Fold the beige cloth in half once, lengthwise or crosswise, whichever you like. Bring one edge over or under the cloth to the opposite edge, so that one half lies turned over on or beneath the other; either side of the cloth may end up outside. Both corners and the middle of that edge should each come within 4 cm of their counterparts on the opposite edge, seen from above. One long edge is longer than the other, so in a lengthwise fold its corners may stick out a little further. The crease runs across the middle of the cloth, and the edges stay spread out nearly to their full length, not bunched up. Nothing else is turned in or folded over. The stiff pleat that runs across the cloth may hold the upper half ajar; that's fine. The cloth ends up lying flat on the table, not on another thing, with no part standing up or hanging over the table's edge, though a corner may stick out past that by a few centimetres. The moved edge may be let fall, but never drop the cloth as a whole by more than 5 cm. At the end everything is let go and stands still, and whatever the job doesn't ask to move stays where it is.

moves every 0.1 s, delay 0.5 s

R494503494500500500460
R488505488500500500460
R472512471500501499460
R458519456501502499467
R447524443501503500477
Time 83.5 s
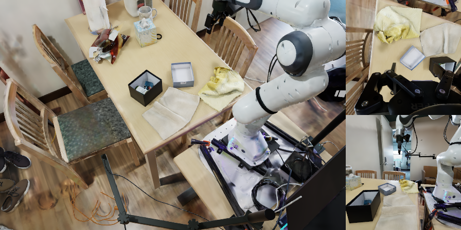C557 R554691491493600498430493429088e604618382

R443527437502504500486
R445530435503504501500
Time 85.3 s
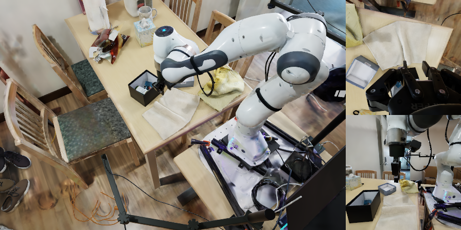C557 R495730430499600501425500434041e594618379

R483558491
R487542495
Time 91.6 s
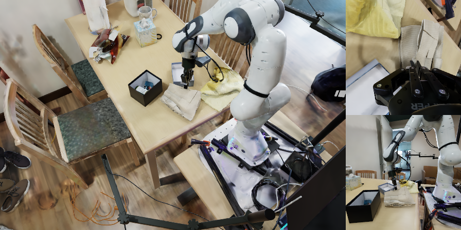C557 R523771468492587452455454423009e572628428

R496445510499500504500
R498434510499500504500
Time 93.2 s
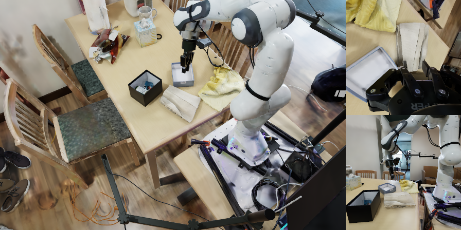C557 R521746477488587453457452423041e577623419

R499502499
R500503499
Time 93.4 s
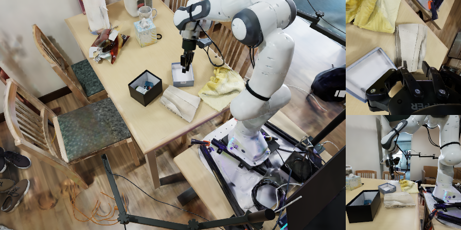C557 R521745476489587452458452423041e578623419

R500503499
R500503499
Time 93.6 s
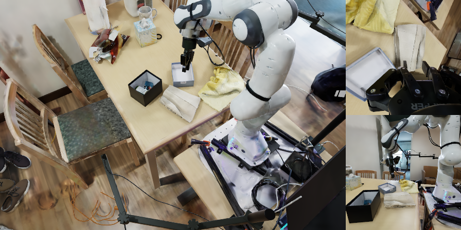C557 R521743476489587452458452423041e578622417

R500503499
R500503500
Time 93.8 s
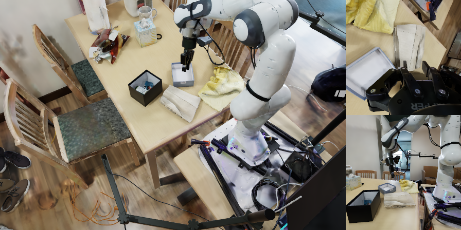C557 R521742476489587452458452423041e578622417

R500502501
R499502501
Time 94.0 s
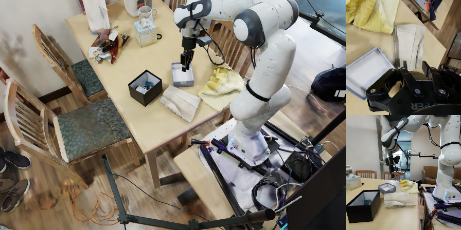C557 R521742475489587452458452423041e578622417

R499502502
R499501502
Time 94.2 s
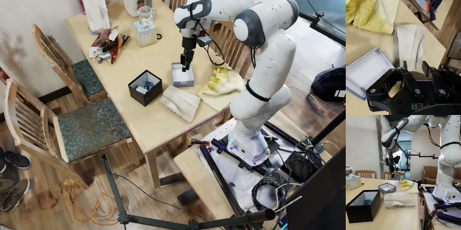C557 R521742475489587452458452423041e578622417

R499501502
R499501502
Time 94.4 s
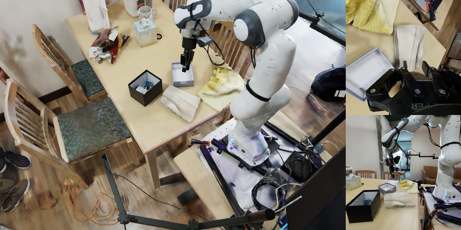C557 R521742475489587451458452423041e578622417

R499500502
R499500502
R499500502
R499500502
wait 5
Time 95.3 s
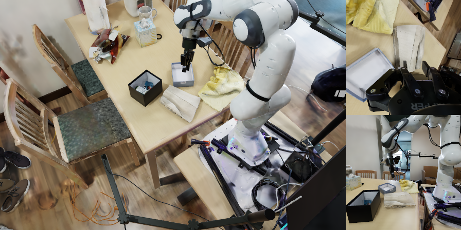C557 R521743475489587451458452423041e578622417

hold
hold
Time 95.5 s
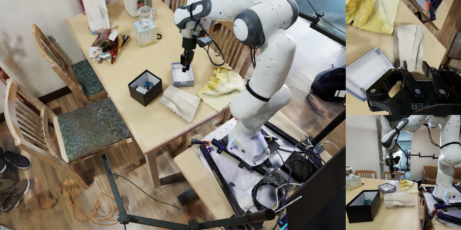C557 R521743475489587452458452423041e578622417

hold
hold
